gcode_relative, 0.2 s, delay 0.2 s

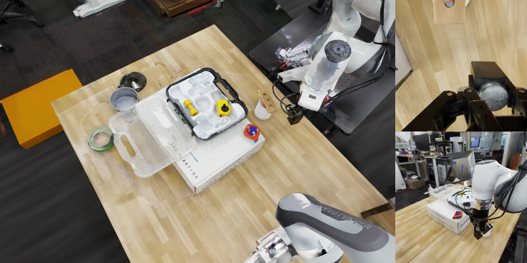R 373 123 141, 0 0 -100, -93 38 0, 35. Camera 1001 268 1027, -30 -34 -89, -75 66 0

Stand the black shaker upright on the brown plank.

G91 G1 X0.8 Y-26.9 Z5.9 A0.2 B0.0 C-0.5 S19.7
